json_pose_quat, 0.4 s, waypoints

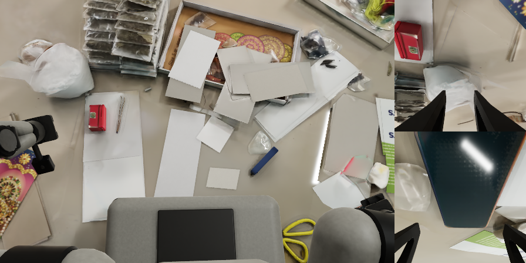R 139 -593 52, 16 -41 -90, 92 38 -1, 88. L 384 424 187, 42 12 -90, -26 96 1, 30. Camera 106 49 999, 31 -6 -95, -2 -100 6
{"right": {"position": [0.139, -0.593, 0.052], "rotation": [0.185, 0.541, 0.810, -0.129], "gripper": 0.088}, "left": {"position": [0.384, 0.424, 0.187], "rotation": [0.221, -0.128, 0.966, 0.033], "gripper": 0.030}}

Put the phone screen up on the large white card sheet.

{"right": {"position": [0.142, -0.591, 0.019], "rotation": [0.178, 0.531, 0.819, -0.122], "gripper": 0.090}}
